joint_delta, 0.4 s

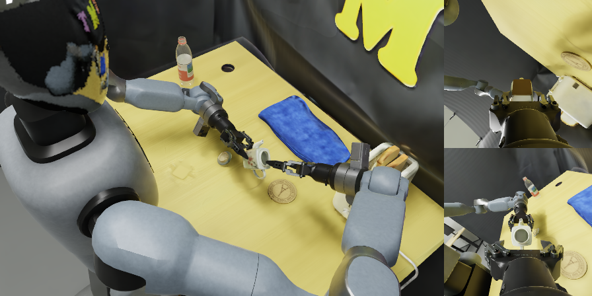R joints 16 43 -64 72 72 -27 -72, 458 -60 204, -27 87 -41, 79 -4 -61, 91. L joints 26 -46 25 -75 111 -17 -68, 435 15 169, -3 -100 2, 79 -4 -61, 58. Camera -30 -500 1026, 37 53 -76, 82 -57 -1

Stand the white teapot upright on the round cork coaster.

R485512501522505517533499 L500500500500500500500459
